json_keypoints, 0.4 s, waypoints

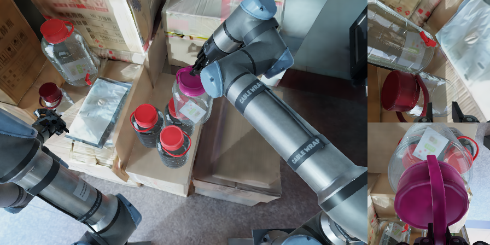R 564 -31 1182, 9 48 -87, -98 19 1, 13. L 565 570 908, 79 8 -61, -49 -53 -70, 28. Camera 60 6 1832, 43 0 -90, -3 -100 -2
{"right": {"points": [554.0, -88.5, 1286.3, 580.7, -33.8, 1181.6, 548.0, -27.4, 1181.9]}, "left": {"points": [470.5, 561.0, 981.0, 553.5, 557.8, 891.2, 576.7, 583.1, 924.5]}}

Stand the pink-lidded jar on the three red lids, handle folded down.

{"right": {"points": [545.7, 15.7, 1285.6, 567.0, 72.6, 1181.6, 547.4, 76.7, 1181.8]}, "left": {"points": [470.9, 561.2, 980.6, 554.1, 557.7, 890.9, 577.5, 583.0, 924.5]}}
